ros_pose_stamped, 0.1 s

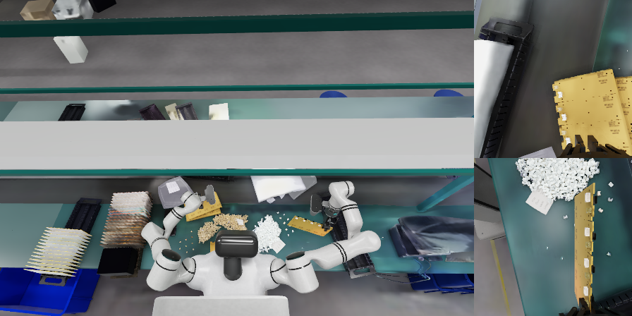R 243 -443 165, -17 -1 -99, 96 -21 -17, 6. L 413 209 75, 37 1 -93, -91 -20 -37, 13. Camera -126 -41 1346, 55 3 -83, 2 -100 -3
right_pose: {position: {x: 0.2433, y: -0.4433, z: 0.1652}, orientation: {x: -0.775, y: -0.627, z: 0.068, w: 0.051}}
right_gripper: {position: 0.0064}
left_pose: {position: {x: 0.4130, y: 0.2085, z: 0.0750}, orientation: {x: -0.762, y: 0.619, z: -0.143, w: 0.124}}
left_gripper: {position: 0.0131}

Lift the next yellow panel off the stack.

right_pose: {position: {x: 0.2572, y: -0.5086, z: 0.1690}, orientation: {x: -0.738, y: -0.670, z: 0.075, w: 0.000}}
right_gripper: {position: 0.0000}
left_pose: {position: {x: 0.4187, y: 0.2203, z: 0.0721}, orientation: {x: -0.805, y: 0.572, z: -0.107, w: 0.118}}
left_gripper: {position: 0.0124}
